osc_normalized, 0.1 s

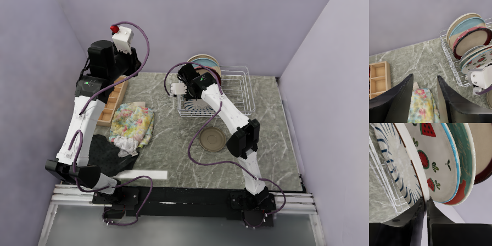R 457 -65 209, 53 -2 -85, 84 9 53, 7. L 429 207 423, 91 -29 -31, -30 -95 1, 36. Camera -126 11 985, 47 0 -88, 3 -100 2

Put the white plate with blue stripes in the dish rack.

[0.011, 0.010, 0.028, 0.021, -0.029, -0.003, 1.00, 0.000, 0.000, 0.000, 0.000, 0.000, 0.000, 0.16]
